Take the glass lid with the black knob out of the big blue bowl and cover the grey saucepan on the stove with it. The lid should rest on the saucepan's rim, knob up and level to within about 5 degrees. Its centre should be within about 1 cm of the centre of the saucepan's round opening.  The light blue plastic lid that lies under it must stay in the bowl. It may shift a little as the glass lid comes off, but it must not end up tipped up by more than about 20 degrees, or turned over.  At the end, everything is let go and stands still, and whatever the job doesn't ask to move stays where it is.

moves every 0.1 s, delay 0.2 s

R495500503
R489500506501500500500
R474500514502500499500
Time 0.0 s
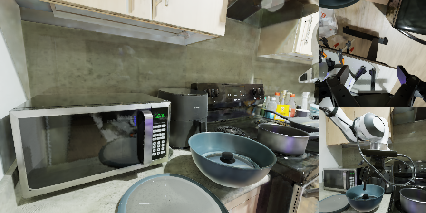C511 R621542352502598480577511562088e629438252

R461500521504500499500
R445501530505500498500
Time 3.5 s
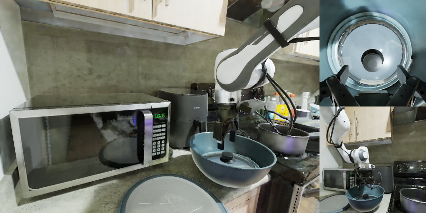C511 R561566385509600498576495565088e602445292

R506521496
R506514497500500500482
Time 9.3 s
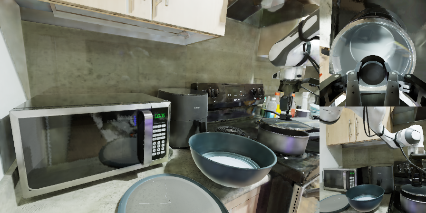C511 R641545421500600498576502565044e618452308

R500515502
R500513501
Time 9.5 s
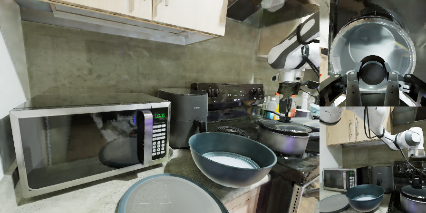C511 R641547422500600497576502565044e617453309

R499510501
R499508500
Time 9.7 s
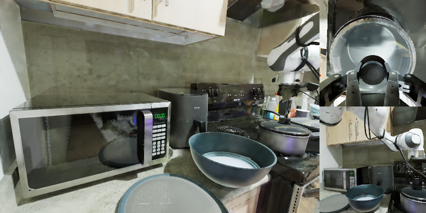C511 R641549422500600497576502565044e617453310

R499506500
R499505500
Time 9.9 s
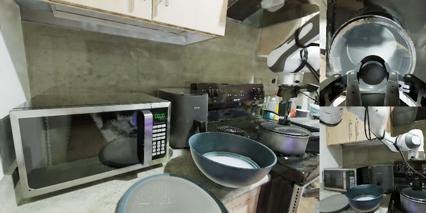C511 R642550422500600497576502565044e617453310

R499505500
R499505500
R499505500
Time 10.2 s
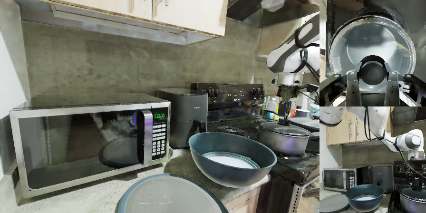C511 R641550422500600498576502565044e617453310

R500504498
R500504497
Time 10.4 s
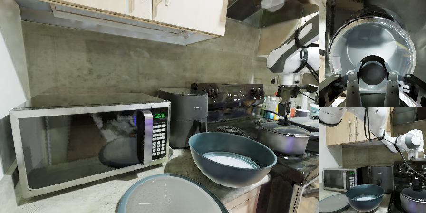C511 R641550423500600499576501565044e617453310

R500503497
R500503497
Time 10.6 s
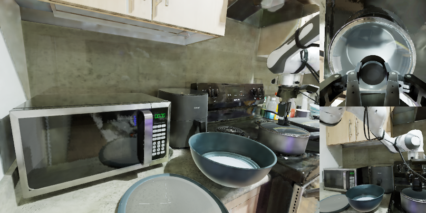C511 R641551423500600500576500565044e617453310

R500502498
R500502498
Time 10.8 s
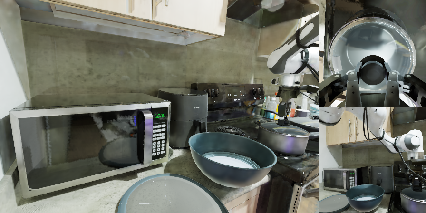C511 R641551423500600500576500565044e617453309

R500502498
R501502498
R501502498
